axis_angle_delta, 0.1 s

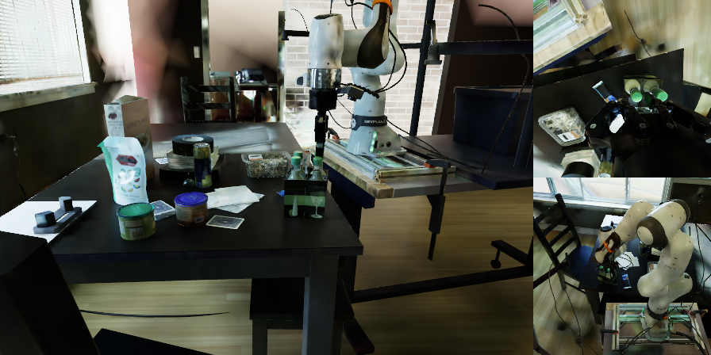R 299 287 173, 1 0 -100, 41 91 1, 43. Camera 649 1162 402, -21 -93 -32, -98 22 0

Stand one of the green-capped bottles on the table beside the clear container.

position: 0.1 0.1 -1.1; rotation: 0.31 0.86 -0.40 0.3; gripper: 4.4
